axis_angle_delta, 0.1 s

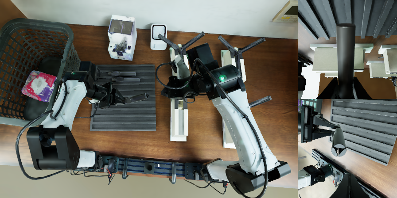R 267 -22 301, 4 62 -78, 19 -77 -61, 0. L 268 147 152, 0 -70 -71, 100 1 -1, 15. Camera 51 20 897, 30 2 -95, 7 -100 1

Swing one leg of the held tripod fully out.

right position: 0.3 2.3 -0.9; rotation: 0.68 0.69 0.24 4.1
left position: -0.1 0.0 0.1; rotation: 0.23 -0.38 -0.90 0.2; gripper: 0.0
